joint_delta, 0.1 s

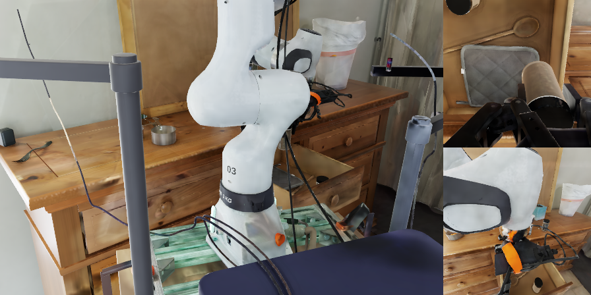R joints 0 12 -37 -140 35 152 -86, 409 -299 35, 18 7 -98, -33 94 0, 43. Camera -741 288 506, 88 -27 -38, -29 -96 0

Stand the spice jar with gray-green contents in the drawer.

R382638590542684539292460
